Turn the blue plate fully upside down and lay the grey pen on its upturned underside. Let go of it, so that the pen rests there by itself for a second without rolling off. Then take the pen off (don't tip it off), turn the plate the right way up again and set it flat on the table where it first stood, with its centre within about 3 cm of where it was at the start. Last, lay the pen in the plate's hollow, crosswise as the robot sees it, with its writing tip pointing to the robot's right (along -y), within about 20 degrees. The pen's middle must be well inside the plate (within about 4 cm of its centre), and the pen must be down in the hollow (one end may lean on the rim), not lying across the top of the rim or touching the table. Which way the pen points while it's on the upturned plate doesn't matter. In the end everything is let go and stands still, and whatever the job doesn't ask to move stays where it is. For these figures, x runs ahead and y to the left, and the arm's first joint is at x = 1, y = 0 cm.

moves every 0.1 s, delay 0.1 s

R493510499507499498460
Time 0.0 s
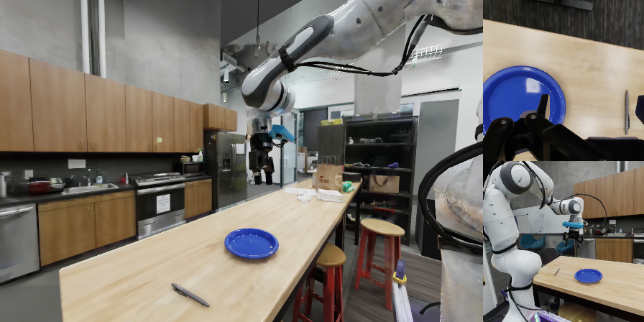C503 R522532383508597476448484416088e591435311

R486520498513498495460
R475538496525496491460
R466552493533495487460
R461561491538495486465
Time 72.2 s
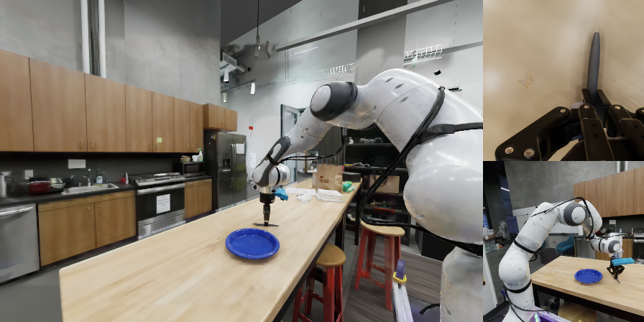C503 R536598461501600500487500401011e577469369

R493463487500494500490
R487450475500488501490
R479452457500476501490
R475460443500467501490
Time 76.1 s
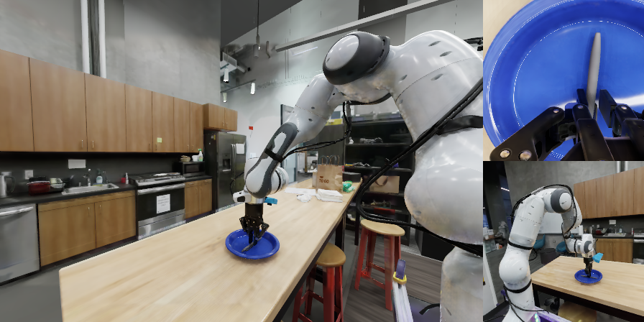C503 R515597416499600501579501438021e575453353

R500500499500500500540
R500500499500500500540
R500500499500500500540
R500500499500500500532
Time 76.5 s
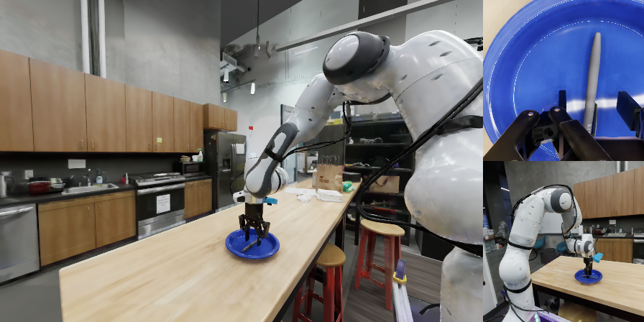C503 R515597416499600501579501438060e575453353

R500500500500500500523
R501500500500500500514
R501500500500500500505
hold
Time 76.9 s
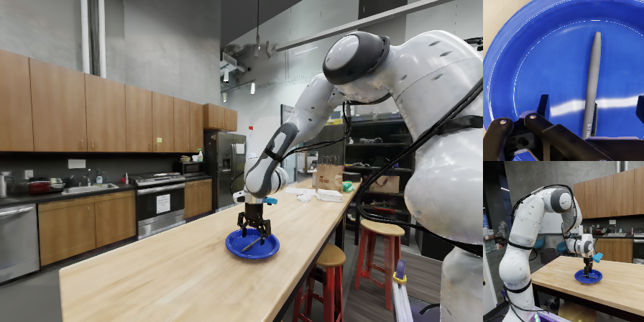C503 R515597416499600501579501438088e575453353

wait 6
R500490499
R500480499
R500459499
R500438498
R501428496
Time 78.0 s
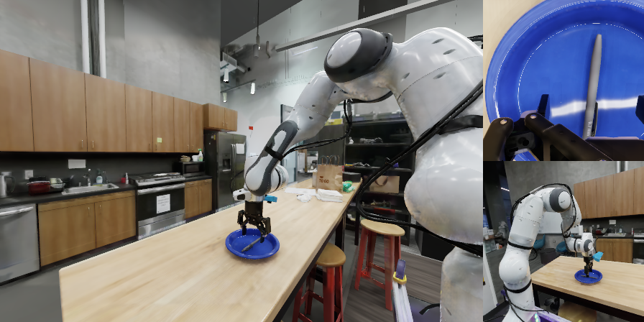C503 R515593417499600502579502439088e575451350

R502426495
R502440493
R502455492
R502473492497501500500
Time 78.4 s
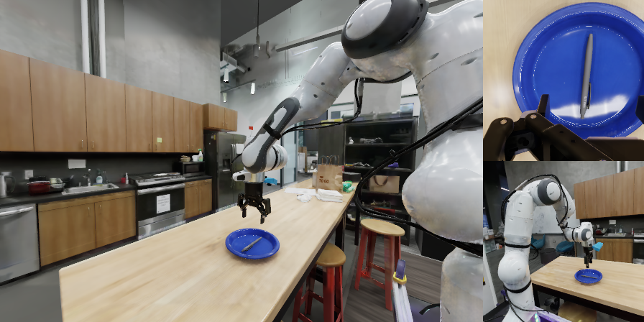C503 R515576418500600503579502439088e577445340

R501486492497501500500
R500494493496501501500
R499496493497501501500
R499496494497501501500
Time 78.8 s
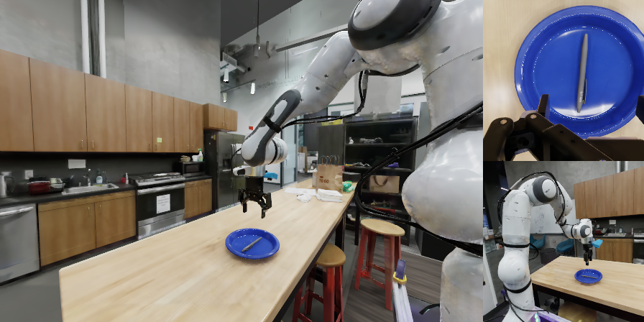C503 R516570417501600503579501439088e578443336

R498496494497501501500
R498496495497501501500
R499496497
R500496499
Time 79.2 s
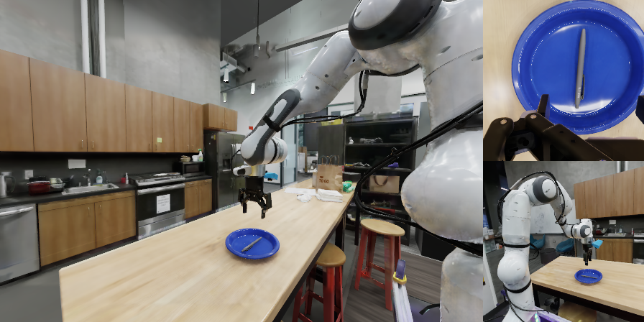C503 R515570416500600501579500438088e578442336

R500497500
hold
hold
hold
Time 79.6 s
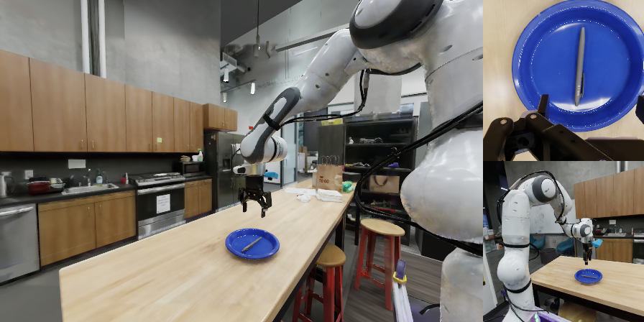C503 R515569416500600500579500438088e578442336

hold
hold
hold
hold
